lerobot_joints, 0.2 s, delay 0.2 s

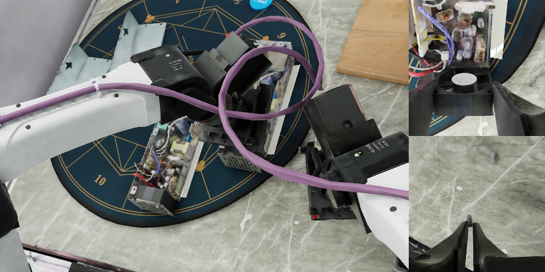R joints 29 77 46 -34 -12 20, 216 -132 69, 27 38 -88, 24 -92 -32, 5. L joints -46 119 96 -50 -14 -37, 322 0 62, 36 -5 -93, -13 -99 0, 54. Camera 5 -206 701, 42 36 -83, 19 -93 -31
{"right_j1.pos": 28.5, "right_j2.pos": 77.1, "right_j3.pos": 45.8, "right_j4.pos": -33.9, "right_j5.pos": -12.2, "right_j6.pos": 20.4, "right_grip.pos": 6, "left_j1.pos": -46.1, "left_j2.pos": 119.4, "left_j3.pos": 96.4, "left_j4.pos": -50.2, "left_j5.pos": -13.8, "left_j6.pos": -36.5, "left_grip.pos": 62}

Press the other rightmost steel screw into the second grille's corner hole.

{"right_j1.pos": 28.5, "right_j2.pos": 77.1, "right_j3.pos": 45.8, "right_j4.pos": -33.9, "right_j5.pos": -12.2, "right_j6.pos": 20.4, "right_grip.pos": 0, "left_j1.pos": -46.6, "left_j2.pos": 118.4, "left_j3.pos": 92.7, "left_j4.pos": -46.3, "left_j5.pos": -15.0, "left_j6.pos": -36.8, "left_grip.pos": 48}
